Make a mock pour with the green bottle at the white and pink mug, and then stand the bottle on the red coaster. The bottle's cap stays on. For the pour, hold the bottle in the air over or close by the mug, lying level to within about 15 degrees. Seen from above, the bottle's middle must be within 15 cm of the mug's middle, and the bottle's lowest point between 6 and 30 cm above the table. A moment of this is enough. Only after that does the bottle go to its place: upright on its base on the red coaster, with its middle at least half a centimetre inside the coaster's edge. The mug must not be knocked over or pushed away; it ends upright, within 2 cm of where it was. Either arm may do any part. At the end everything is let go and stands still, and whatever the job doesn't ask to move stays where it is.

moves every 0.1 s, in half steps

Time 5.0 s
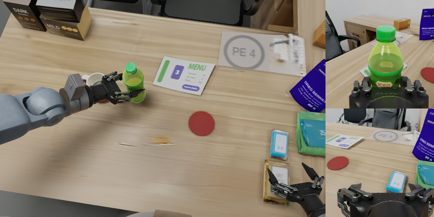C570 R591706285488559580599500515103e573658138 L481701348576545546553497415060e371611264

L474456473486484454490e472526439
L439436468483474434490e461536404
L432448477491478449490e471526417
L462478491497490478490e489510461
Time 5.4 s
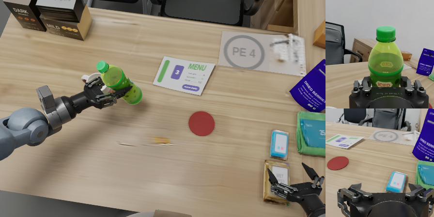C570 R591706285488559580599500515103e573658138 L472690343581520555558471424060e365616250

L492496499
hold
L498506498
L498506498
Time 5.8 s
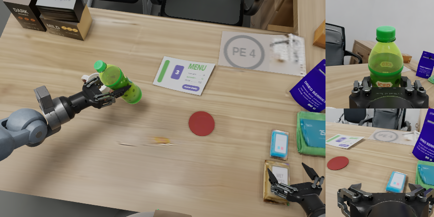C570 R591706285488559580599500515103e573658138 L472690343581519555558470424060e365616250

L500506498
hold
hold
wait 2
L500500500478494485490
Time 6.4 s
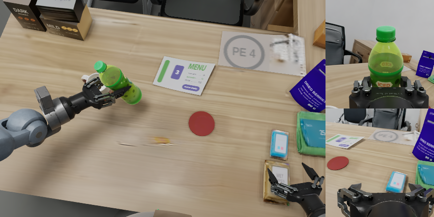C570 R591706285488559580599500515103e573658138 L471690343581519555558466426060e365616250

L500500500456490470490
L502498498440488460490
L502498498431484453490
L502496498431484451490
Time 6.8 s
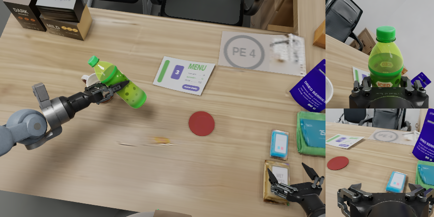C570 R591706285488559580599500515103e573658138 L471691343581520555547422458060e365616249

L503498495431486451490
L504496497435486454490
L502496498442486459490
L502496498451490466490
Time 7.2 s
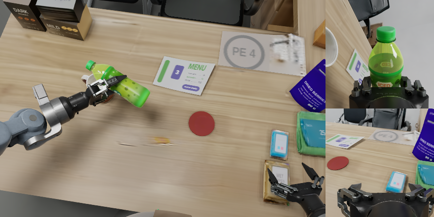C570 R591706285488559580599500515103e573658138 L472690343581519555521402504060e365617249

L505496495460492471490
L504496497473494479490
L503496495482498486490
L503496495500502500490
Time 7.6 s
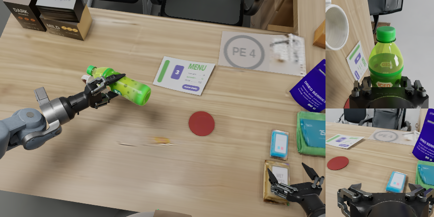C570 R591706285488559580599500515103e573658138 L472691342581519555509403522060e365617249

L502496498515504510490
L502494500533506520490
L504492499546510528490
L504494497555514537490
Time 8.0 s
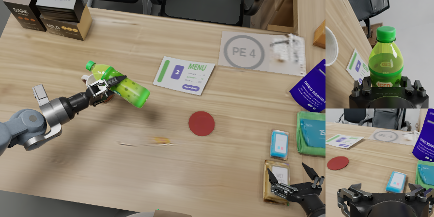C570 R591706285488559580599500515103e573658138 L472691343581520555527404494060e365617249

L504496497562516542490
L504494499562516540490
L504494499555514537490
L500496502531508520490
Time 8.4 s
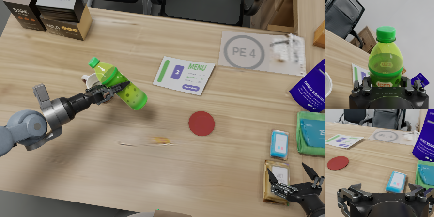C570 R591706285488559580599500515103e573658138 L472691343581520555549425455060e365617249

L500494502508502503490
L500496500
hold
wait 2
L514500498502504502490e503500510
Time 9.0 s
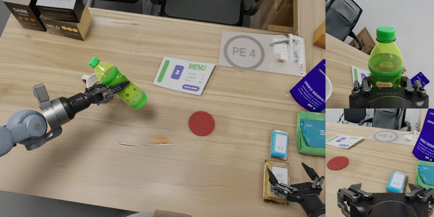C570 R591706285488559580599500515103e573658138 L472691343582519554549427453060e366616251

L546508494508516511490e511496539
L587520488517532522490e526494575
L621524482526546531490e542492605
L642530473533554536490e561490623
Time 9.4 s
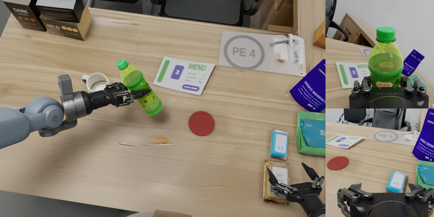C570 R591706285488559580599500515103e573658138 L491695339589528535545444431060e372615266

L654534463539558535490e580488630
L658530458547560532490e596490628
L653526453548560526490e605490617
L643520450545554520490e606492601
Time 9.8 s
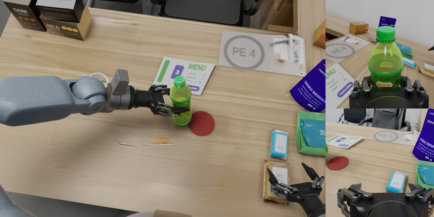C570 R591706285488559580599500515103e573658138 L523702329591542507517479404060e391613291

L623516455540546515490e600494579
L594510461531534508490e580496556
L556504480521520503490e548498530
L520502495508506501490e518500512
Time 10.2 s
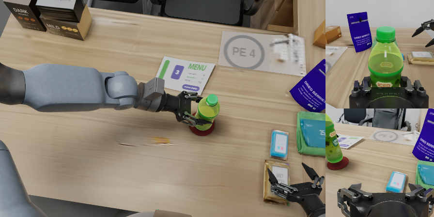C570 R591706285488559580599500515103e573658138 L540703322588546495496499400060e405612302

L505500505
hold
hold
hold
L500510502
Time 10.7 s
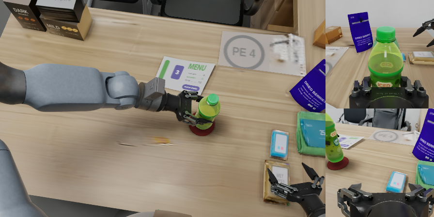C570 R591706285488559580599500515103e573658138 L540704322589546496496499400060e406612302

L500518502
L498522502
L498516502
L500512502
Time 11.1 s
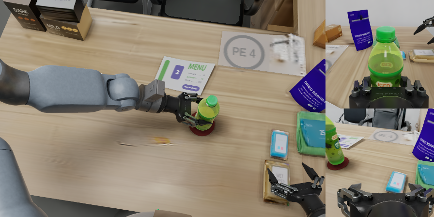C570 R591706285488559580599500515103e573658138 L540707322589546496496499400060e407614302

L500512502
L500512502
L498512502
L500510502
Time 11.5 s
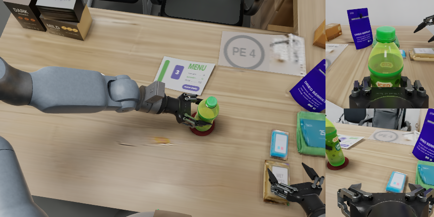C570 R591706285488559580599500515103e573658138 L540709322589546496496499400060e407615303

L500506502500500500536
L500504502500500502536
L498504500500500502531
L498504500500500502513
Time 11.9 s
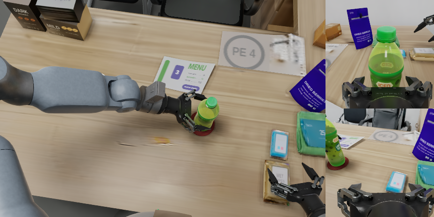C570 R591706285488559580599500515103e573658138 L540709322589546496496499400093e408615303

L498502500
L498502500
L498502500
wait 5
L488494500e485504490
